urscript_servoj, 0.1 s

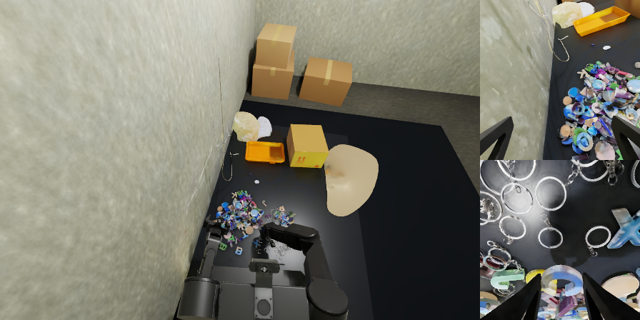R joints -50 10 109 -49 86 24 -33, 448 -78 45, 15 6 -99, -36 93 0, 43. L joints -5 -11 -6 104 -6 -1 -32, 434 222 281, 92 0 -40, -13 -95 -29, 99. Camera -53 69 1472, 62 3 -79, 5 -100 0
servoj([-0.8781, 0.1663, 1.8955, -0.8592, 1.5066, 0.4164, -0.5787]) # right
rq_move(146) # right
servoj([-0.0880, -0.1975, -0.1061, 1.8222, -0.1015, -0.0215, -0.5654]) # left
rq_move(2) # left

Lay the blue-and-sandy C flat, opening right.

servoj([-0.8757, 0.1641, 1.8893, -0.8588, 1.4878, 0.4190, -0.5665]) # right
rq_move(163) # right
